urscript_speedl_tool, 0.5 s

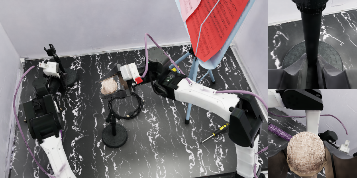R -99 671 464, -92 -1 -38, -32 -53 79, 48. L -332 946 742, 21 8 97, 98 -6 -21, 16. Camera 991, 0 82 57, 100 -1 0

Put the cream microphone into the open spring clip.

speedl(in_tool([0.000, 0.002, -0.001, 0.00, 0.01, 0.00]), a=5) # right
rq_move(239) # right
speedl(in_tool([0.001, 0.003, 0.000, 0.00, 0.00, 0.01]), a=5) # left
rq_move(255) # left
